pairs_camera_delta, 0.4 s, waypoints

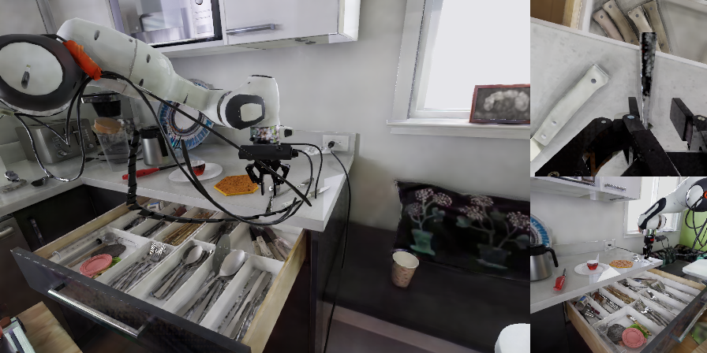R 13 47 831, 6 91 41, -98 -2 20, 36. Camera 412, -6 -92 -39

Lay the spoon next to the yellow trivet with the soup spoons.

position x=+5 y=+26 z=+29 rotation rx=+0.2 ry=-1.6 rz=-0.4 grip=+1
